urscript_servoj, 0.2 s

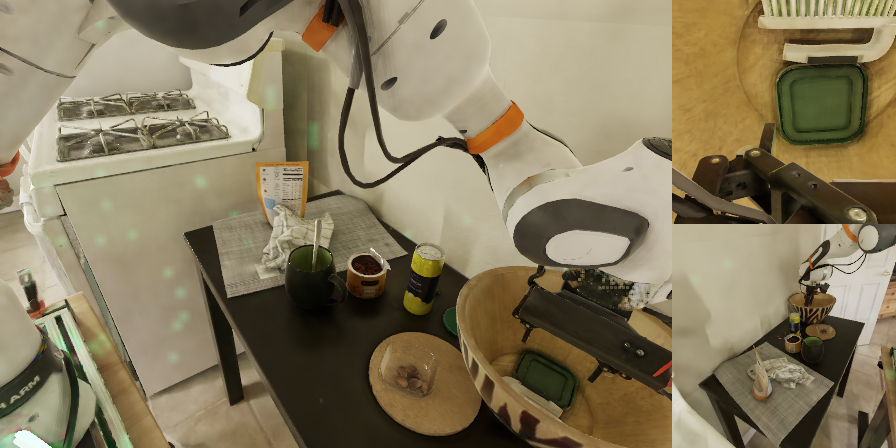R joints -23 46 -18 -87 26 136 -55, 595 -438 84, 14 0 -99, -2 100 0, 89. Camera 105 -426 519, 61 59 -53, 72 -70 5
servoj([-0.4034, 0.8001, -0.3115, -1.5149, 0.4551, 2.3733, -0.9517])
rq_move(0)

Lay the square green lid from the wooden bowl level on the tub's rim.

servoj([-0.4162, 0.8690, -0.2968, -1.4566, 0.4604, 2.3771, -0.9555])
rq_move(1)
